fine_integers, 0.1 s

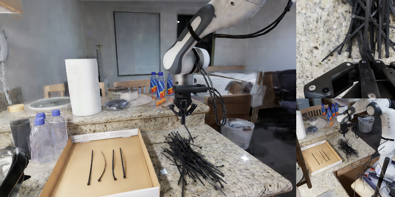R 565 -27 107, -9 3 -100, 39 92 -1, 4. Camera 9 422 394, 87 -43 -24, -45 -90 -2
56535,-2704,10708,-6097,-29895,-122,354

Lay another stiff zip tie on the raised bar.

60120,-3330,14472,-1011,-30416,30,43
